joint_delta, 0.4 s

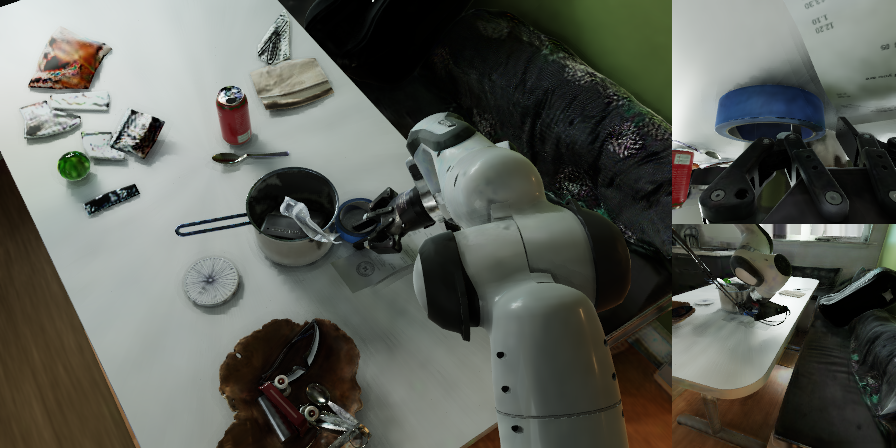R joints 0 58 -8 -82 71 119 -135, 700 80 22, 12 73 -67, -99 16 0, 40. Camera -25 231 1106, 57 -8 -82, -15 -99 0

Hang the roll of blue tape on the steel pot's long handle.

R500501499502498497505460
